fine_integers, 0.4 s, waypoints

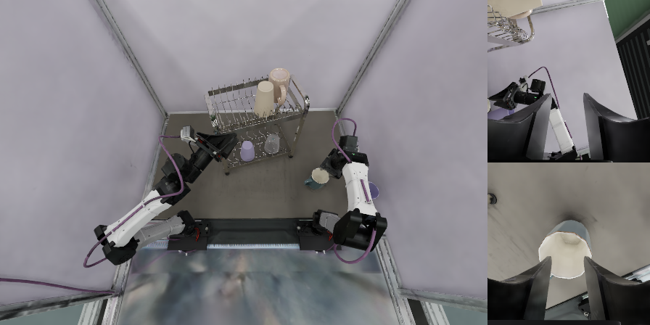R 233 -354 152, 40 -15 -91, -62 -77 -14, 43. L 203 64 465, 75 -62 24, -24 7 97, 42. Camera -167 12 965, 49 3 -87, 0 -100 -3
23331,-35364,15221,28731,-10632,6823,4291,20311,6420,46480,12781,5211,8212,4230

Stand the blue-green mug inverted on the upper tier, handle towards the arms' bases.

20684,-35467,14371,28641,-10987,5637,4277,20311,6420,46474,12799,5215,8211,4184
